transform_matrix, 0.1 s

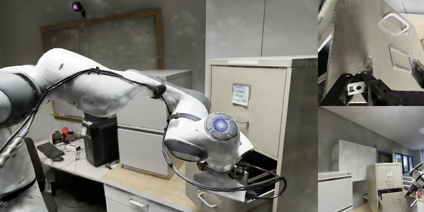R 463 -364 387, 64 18 -74, -17 98 9, 65. Camera -182 -556 795, 81 54 -23, 55 -84 -3
matrix: -0.746 -0.174 0.642 0.463 -0.074 0.981 0.180 -0.364 -0.661 0.087 -0.745 0.387; gripper: 0.065

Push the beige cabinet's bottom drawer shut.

matrix: -0.715 -0.152 0.682 0.519 -0.084 0.988 0.132 -0.397 -0.694 0.037 -0.719 0.401
